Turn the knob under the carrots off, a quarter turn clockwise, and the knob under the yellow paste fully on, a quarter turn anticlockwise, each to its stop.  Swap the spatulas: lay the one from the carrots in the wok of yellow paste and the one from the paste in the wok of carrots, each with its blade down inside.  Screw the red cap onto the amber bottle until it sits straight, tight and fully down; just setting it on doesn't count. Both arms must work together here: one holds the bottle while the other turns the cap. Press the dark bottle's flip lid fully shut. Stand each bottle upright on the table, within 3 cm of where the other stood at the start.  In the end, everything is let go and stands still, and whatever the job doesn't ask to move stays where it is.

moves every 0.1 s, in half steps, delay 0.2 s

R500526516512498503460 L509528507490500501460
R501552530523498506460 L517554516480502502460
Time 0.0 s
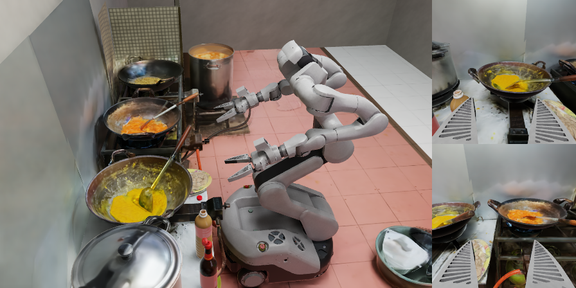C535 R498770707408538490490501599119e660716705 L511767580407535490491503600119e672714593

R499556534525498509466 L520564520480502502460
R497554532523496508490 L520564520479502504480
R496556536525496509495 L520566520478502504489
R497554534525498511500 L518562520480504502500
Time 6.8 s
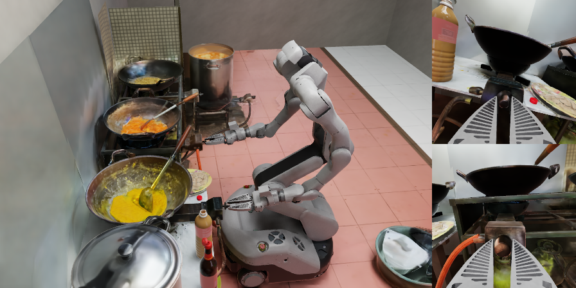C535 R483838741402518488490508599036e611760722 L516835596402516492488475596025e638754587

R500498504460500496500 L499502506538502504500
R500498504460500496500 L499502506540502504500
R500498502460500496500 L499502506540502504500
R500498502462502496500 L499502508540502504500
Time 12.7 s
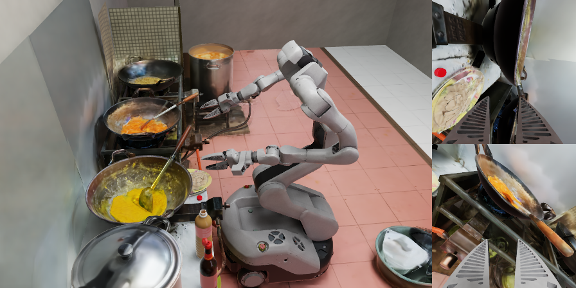C535 R478794757413549509471435570057e631722761 L484791629407530520468406491057e643750583

R459464526534492497500 L449472529512498497500
R459464528536492498500 L449474525513498495500
R461468524537494496500 L449472525514500497500
R475480512520496498500 L468482515508498499500
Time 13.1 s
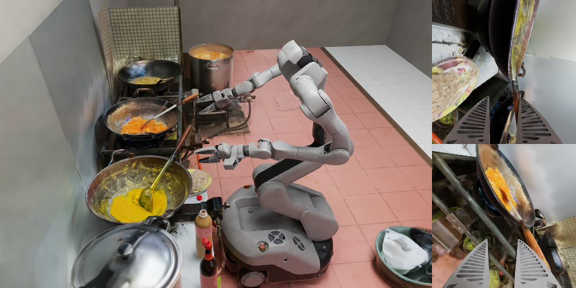C535 R471787763414548518466420550057e622721768 L475786636407531522466407484057e635756588

R477482510518496498500 L472484515506498499500
R476480518522496496500 L470488515508500497500
R474476517522496498500 L469484513508500499500
R483486510514498499500 L481490508
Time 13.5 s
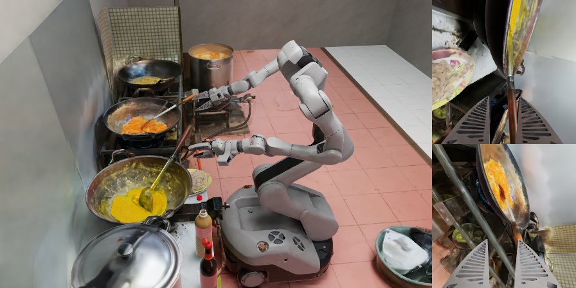C535 R465783766415547523463414535057e614719772 L469783640408531524464409479057e629759592

R487490509510498499500 L485492509504498498500
R487490511512498499500 L485494509
R489488511512498499500 L483492506504498498500
R491490509510498499500 L485494505
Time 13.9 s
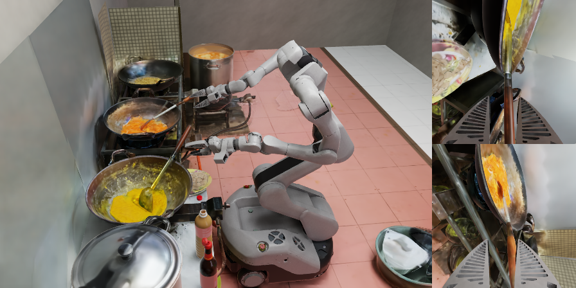C535 R462780768415545526461412526057e608717774 L465781642408531525463410476057e625761595

R493492509508498499500 L488494503
R493494509508500499500 L490496503504500498500
R495496508508500499500 L490498503
R493494505508498499500 L490496503
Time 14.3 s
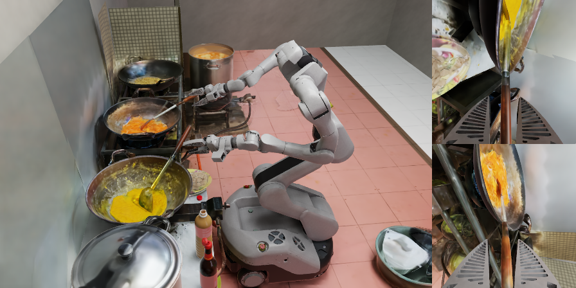C535 R460778770415544528461410521057e605716776 L463780644408531526463411474057e622762596

R493494505508498501500 L492496503
R499498506 L496498502
R502500504
hold
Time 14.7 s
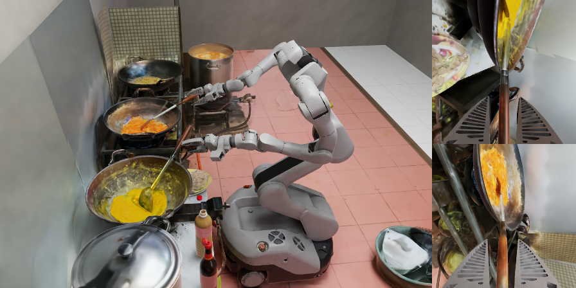C535 R459777770414543529460410517057e603715776 L461779645409531526462411474057e621762597

hold
hold
hold
hold
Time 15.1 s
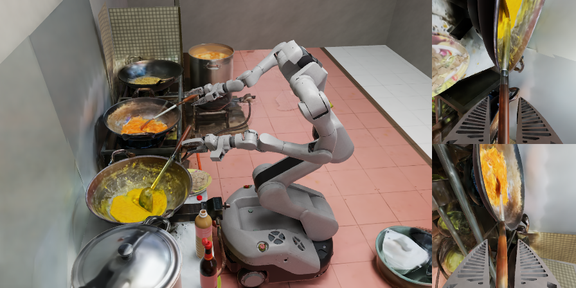C535 R458777771414543529460410516057e603715776 L461779645409531526462411473057e620762597

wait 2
R481510506498502500500 L475510508
R463522512 L450518513
R450512513 L442512512502498502500
R451508509 L447508507
